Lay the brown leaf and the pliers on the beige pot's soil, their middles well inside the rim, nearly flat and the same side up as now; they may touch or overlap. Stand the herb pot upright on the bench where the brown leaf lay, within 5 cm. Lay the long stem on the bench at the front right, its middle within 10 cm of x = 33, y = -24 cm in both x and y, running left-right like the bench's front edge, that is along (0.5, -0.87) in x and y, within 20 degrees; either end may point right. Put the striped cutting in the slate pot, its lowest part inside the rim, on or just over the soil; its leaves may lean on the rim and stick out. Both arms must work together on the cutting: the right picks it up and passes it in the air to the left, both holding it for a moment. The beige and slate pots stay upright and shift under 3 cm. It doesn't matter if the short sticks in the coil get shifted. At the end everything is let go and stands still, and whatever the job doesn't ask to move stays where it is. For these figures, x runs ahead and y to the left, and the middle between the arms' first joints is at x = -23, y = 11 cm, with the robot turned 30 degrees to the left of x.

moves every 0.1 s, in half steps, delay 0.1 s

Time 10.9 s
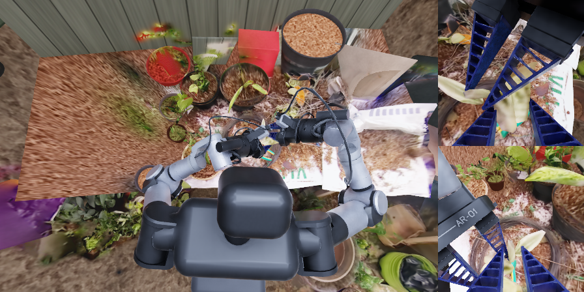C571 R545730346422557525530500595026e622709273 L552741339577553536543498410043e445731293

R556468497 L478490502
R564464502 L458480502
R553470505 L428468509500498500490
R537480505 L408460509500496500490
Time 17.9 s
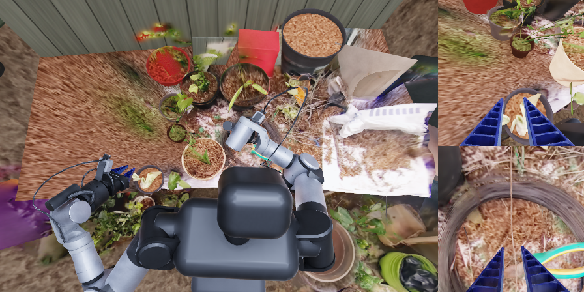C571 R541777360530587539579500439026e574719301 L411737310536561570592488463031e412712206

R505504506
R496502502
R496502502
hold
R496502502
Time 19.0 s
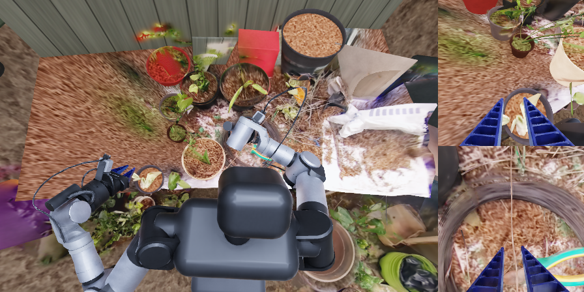C571 R541778362530587540580500440026e575717302 L411737310536561570592488463031e412712206

R519534512
R517532512
R513528511e508494503
R511526509e508492503
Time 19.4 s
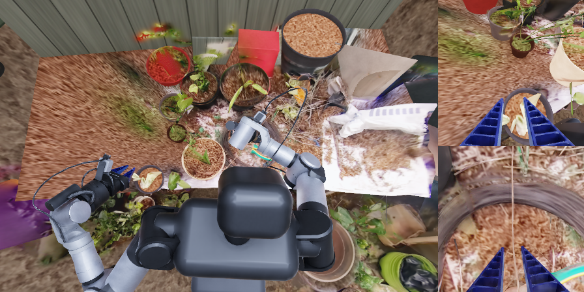C571 R544785364530587539580500439026e576718302 L411737310536561570592488463031e412712206

R509510507502500500474
R504502502502500500474
R502500500500500500488
hold
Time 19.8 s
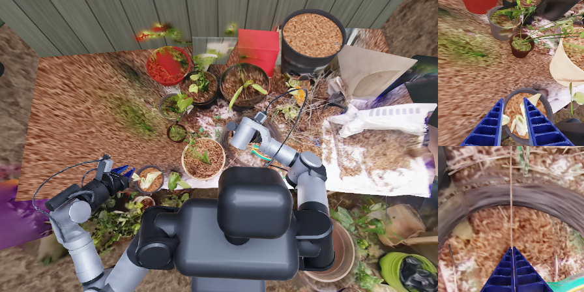C571 R545786365530587540580500440003e577717302 L411737310536561570592488463031e412712206

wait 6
R508480495
R515458491
R543450470500506500498
R568452451500510500498
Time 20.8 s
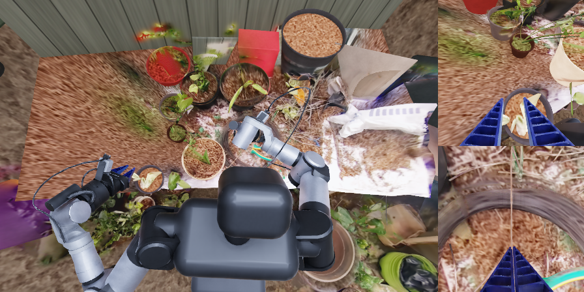C571 R549779362530587540579501438003e583716301 L411737310536561570592488463031e412712206

R587456442500516500498
R591456441500522500498e585470480
R597458443500526500498e585458480
R602458448502524496498
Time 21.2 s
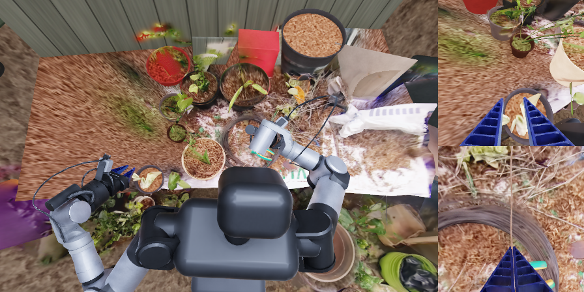C571 R569771350536587534568501427003e600711296 L411737310536561570592488463031e412712206

R606470452500526498498
R611478458500526498498
R617488463500528498498e574446453
R615496467500528500498e570436451
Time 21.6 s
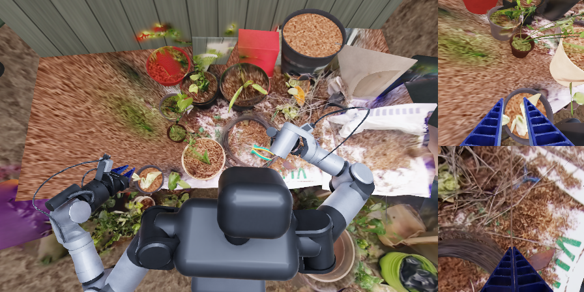C571 R592766341542587526552500414003e615703287 L411737310536561570592488463031e412712206

R618502475500526500498
R614508475498526500498
R619512481500526498498
R619514483500526500498
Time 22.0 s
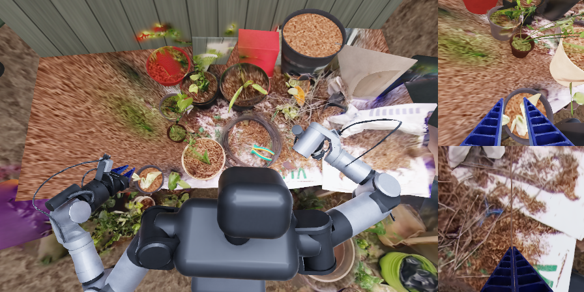C571 R616767337547587518535500406003e626694277 L411737310536561570592488463031e412712206

R619518481500526500498
R619516485500528500498
R619518483498528500498
R621516485500528498498
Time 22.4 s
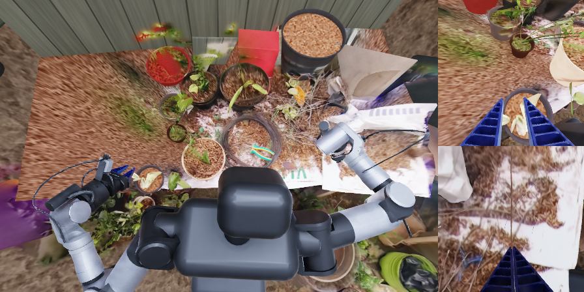C571 R641771334549587508517500401003e630690271 L411737310536561570592488463031e412712206

R613522483500524500498
R605526486500522500498
R581534488500518498498
R555546491500510500498
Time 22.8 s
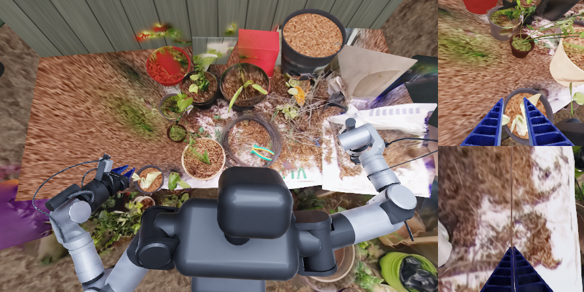C571 R663776331550586501501500400003e630691270 L411737310536561570592488463031e412712206

R535548493
R527546491
R518542494
R516536495
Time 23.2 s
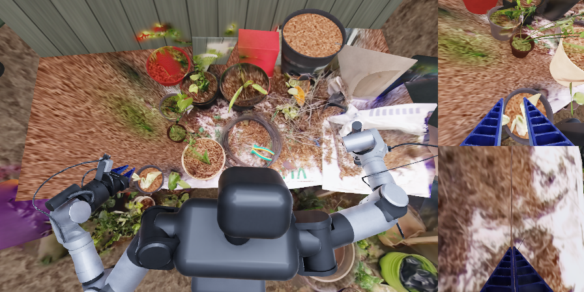C571 R669785330550587500500500400003e628696271 L411737310536561570592488463031e412712206

R508520497
R502508498
hold
hold
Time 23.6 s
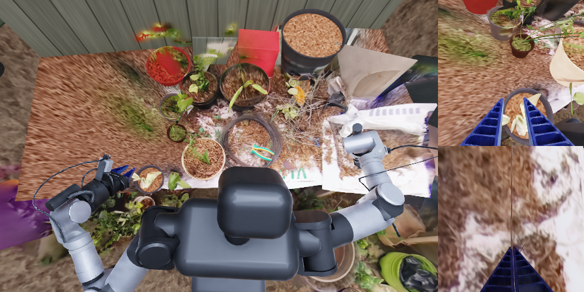C571 R670788329550587500500500400003e628698272 L411737310536561570592488463031e412712206

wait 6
R500500500500500500524
R500500500500500500524
R500500500500500500516
hold
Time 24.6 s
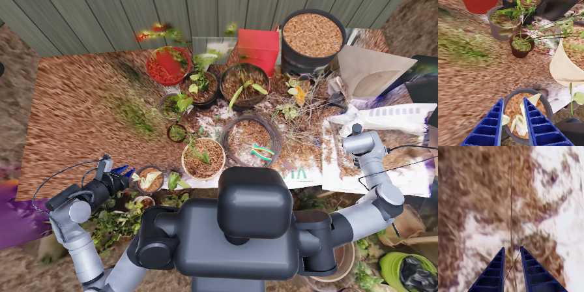C571 R670788329550587500500500400026e628697271 L411737310536561570592488463031e412712206

hold
hold
R488478499
R478458500
R455452496494478503500
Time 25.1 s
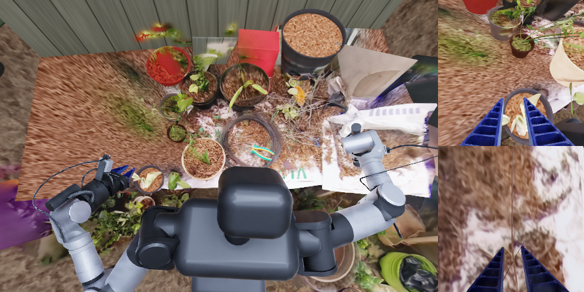C571 R668784330550587500500500400026e629695270 L411737310536561570592488463031e412712206

R433458494488458505500
R425478491482442506500
R425492493480434506500
R425500491482432506500
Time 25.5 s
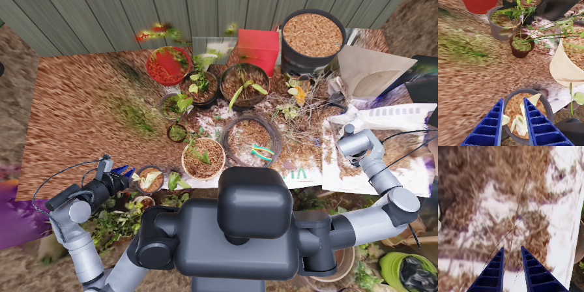C571 R653779329544589510540490409026e632688266 L411737310536561570592488463031e412712206

R423498493482432506500
R423500491480434506510
R423498493483434508510
R425496495483432508505
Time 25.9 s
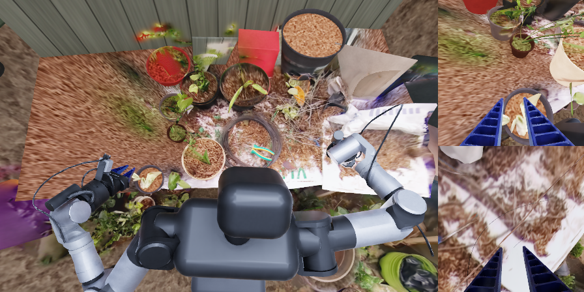C571 R637779328533593517580482443035e633684264 L411737310536561570592488463031e412712206

R427496495482432506500e500504496
R425498495482434506500e500510500
R425498489482436506500
R425496491482434506515
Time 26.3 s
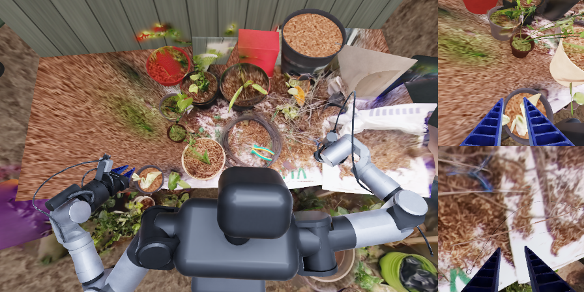C571 R621778327519596519598482492035e633684264 L411737310536561570592488463031e412712206

R425498489480434506515
R427498491480434506508
R429496491480434506500
R427498491480434506500
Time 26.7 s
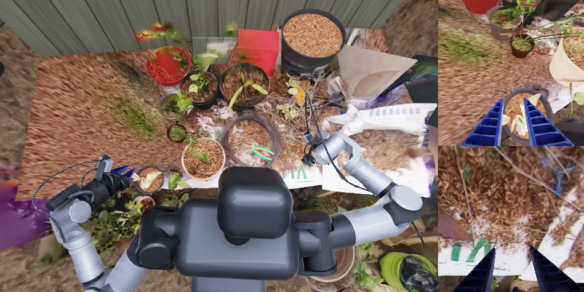C571 R605778325506599511589489544050e631687269 L411737310536561570592488463031e412712206

R425500491482434506500
R427514491484444503500
R429526491486456503500e469552537
R449530491492478501500e474548525
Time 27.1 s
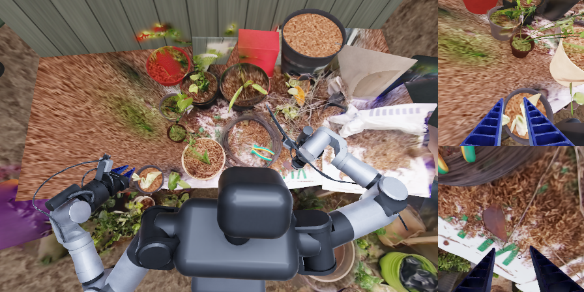C571 R589781324500600501562499578050e626694276 L411737310536561570592488463031e412712206

R469528495
R489518495
R499506494
R508500497
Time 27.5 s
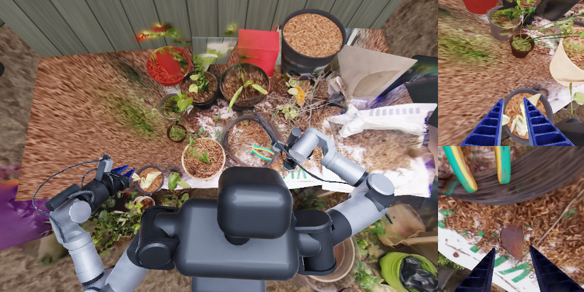C571 R584785324499600501561500579050e623699279 L411737310536561570592488463031e412712206

R506498495
R506500495
R504500498
hold
hold
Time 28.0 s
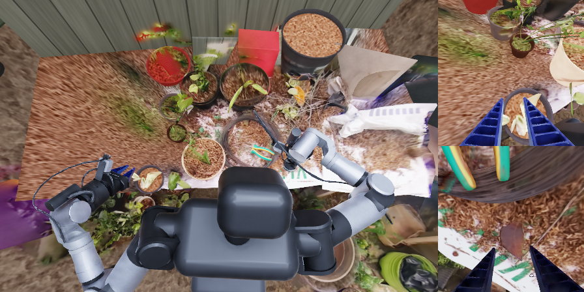C571 R585785323500600500561500579050e623699279 L411737310536561570592488463031e412712206

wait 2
R502502500
R502506500
R502508500
R500510498
R500512498
R496510500500502502500
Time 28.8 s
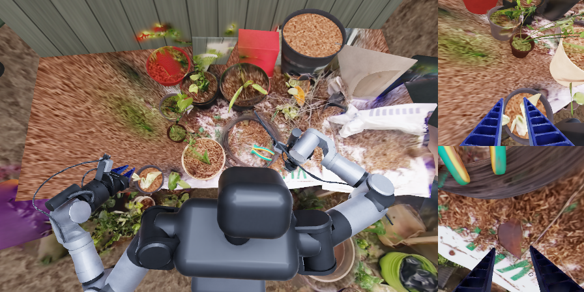C571 R586786323501600500562500579050e623700278 L411737310536561570592488463031e412712206

R494506503
R494506503
R494506501
R494506501
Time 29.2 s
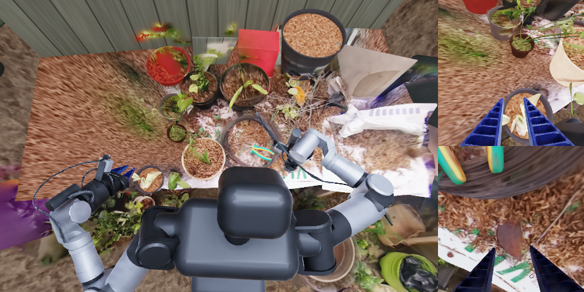C571 R586787323501600499562500578050e623700278 L411737310536561570592488463031e412712206

R494506503
R494506503
R492506503
R492504501
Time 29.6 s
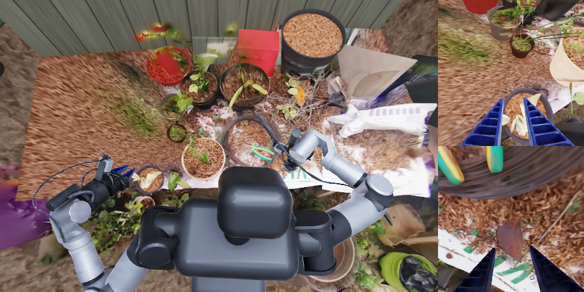C571 R586788323501600499562500578050e623701278 L411737310536561570592488463031e412712206

R494504503
R494504503
R494504503
R496504500
